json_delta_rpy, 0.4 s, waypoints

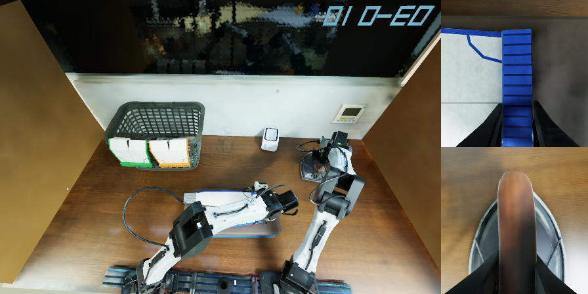R 516 -501 72, 48 -9 -87, -19 -98 -1, 29. L 256 -158 91, 45 4 -89, 4 -100 -3, 27. Camera -63 -19 862, 65 2 -76, 1 -100 -2

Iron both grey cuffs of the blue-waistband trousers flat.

{"right": {"position": {"x": -0.9, "y": 0.1, "z": -2.7}, "rotation": {"roll": 0.5, "pitch": 0.6, "yaw": -0.3}, "grip": 0.00}, "left": {"position": {"x": -4.4, "y": -29.7, "z": 5.5}, "rotation": {"roll": 0.2, "pitch": 0.8, "yaw": -1.9}, "grip": 0.00}}
